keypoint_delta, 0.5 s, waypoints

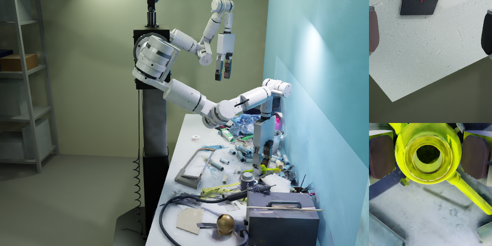R 396 872 1685, 0 100 0, -65 0 -76, 53. L 247 540 2327, -6 100 -4, -59 -7 -80, 102. Base. Camera 884, 0 34 94, 100 0 0

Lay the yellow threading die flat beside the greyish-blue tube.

R501457496497500495503499502 L500500500 B500500500
